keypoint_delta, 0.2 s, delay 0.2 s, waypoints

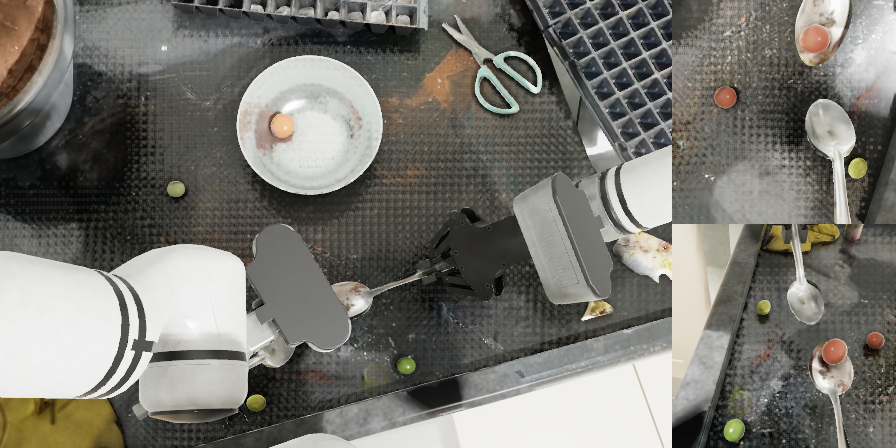R 112 801 118, -66 73 -17, -36 -11 92, 10. L -96 771 6, -9 99 -5, 52 1 -85, 13. Camera 873, 2 98 20, 100 -2 0

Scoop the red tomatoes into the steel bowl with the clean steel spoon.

R499470532491502542506504525 L479501522491500510504500488
